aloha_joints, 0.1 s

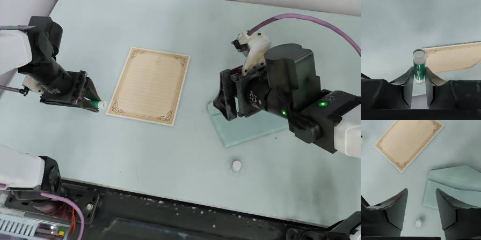R joints 43 73 42 -2 -4 8, 259 -39 147, 57 62 -54, 67 -73 -14, 54. L joints 9 78 44 -49 9 -81, 235 280 65, 15 -14 -98, 99 0 15, 19. Camera -126 -5 689, 49 9 -87, 18 -98 0
[0.161, 1.369, 0.769, -0.847, 0.156, -1.407, 0.22, 0.757, 1.282, 0.741, -0.042, -0.071, 0.136, 0.64]

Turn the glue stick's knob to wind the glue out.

[0.216, 1.393, 0.774, -0.912, 0.066, -1.368, 0.00, 0.742, 1.288, 0.771, -0.066, -0.096, 0.150, 0.64]
